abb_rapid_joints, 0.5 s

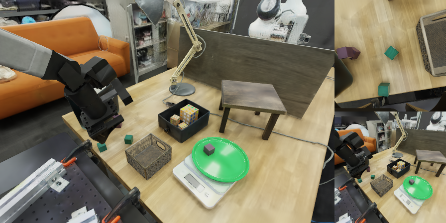R joints 0 103 64 -31 -4 19, 352 24 93, 34 7 -94, -29 -94 -17, 58. Camera 188 -396 473, 62 52 -59, 64 -77 0
MoveAbsJ [-0.4,103.2,64.3,-31.4,-4.2,18.9], vmax, fine, tool0;
g_MoveTo 57.7;

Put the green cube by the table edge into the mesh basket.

MoveAbsJ [6.8,105.7,64.8,-31.9,5.2,26.4], vmax, fine, tool0;
g_MoveTo 57.3;
